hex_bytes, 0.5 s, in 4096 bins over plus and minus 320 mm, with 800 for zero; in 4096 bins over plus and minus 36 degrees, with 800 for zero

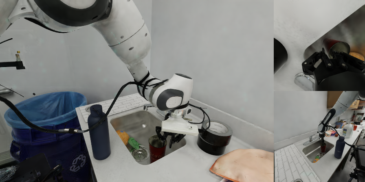R 139 475 505, -12 99 1, -99 -12 10, 29. Camera 447, 0 36 93, 100 1 0

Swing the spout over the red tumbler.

7618465858817AB9FAAC5
